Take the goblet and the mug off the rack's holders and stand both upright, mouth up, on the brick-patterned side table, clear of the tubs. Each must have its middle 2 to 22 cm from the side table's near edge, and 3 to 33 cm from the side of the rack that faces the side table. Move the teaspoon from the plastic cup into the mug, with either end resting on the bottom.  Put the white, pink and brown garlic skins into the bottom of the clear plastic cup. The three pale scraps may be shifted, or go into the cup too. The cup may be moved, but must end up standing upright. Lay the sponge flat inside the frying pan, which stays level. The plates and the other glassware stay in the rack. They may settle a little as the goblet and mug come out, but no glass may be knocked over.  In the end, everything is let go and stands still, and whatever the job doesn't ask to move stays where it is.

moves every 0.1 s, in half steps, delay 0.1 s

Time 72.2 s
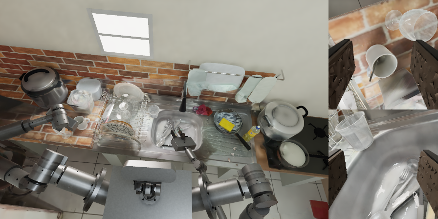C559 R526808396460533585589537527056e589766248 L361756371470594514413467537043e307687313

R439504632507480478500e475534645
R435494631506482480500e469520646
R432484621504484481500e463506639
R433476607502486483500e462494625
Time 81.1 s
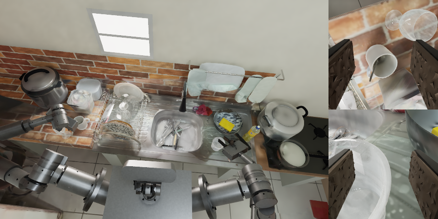C559 R613815378452541577587513547043e619757237 L361756371470594514413467537043e307687313

hold
R500482500
R500464500
R503454497495498497500
R507450494490494492500
R511466494486486485500
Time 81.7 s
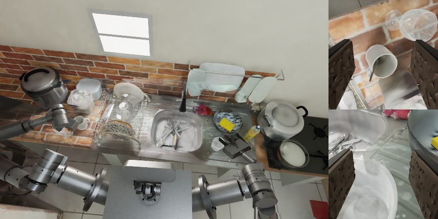C559 R613805378451545575587514548043e625753236 L361756371470594514413467537043e307687313

R514484491481482480500
R518488490479482478500
R516488490479482478500
R516488490479482478500
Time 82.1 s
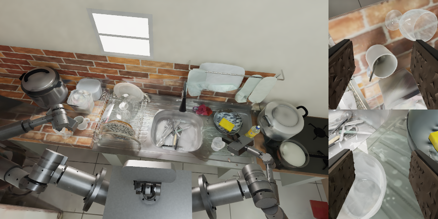C559 R617802376451563560582510557043e642746240 L361756371470594514413467537043e307687313

R516486490479482478500
R517486492479482480500
R517486492479482480500
R517486492479482478500
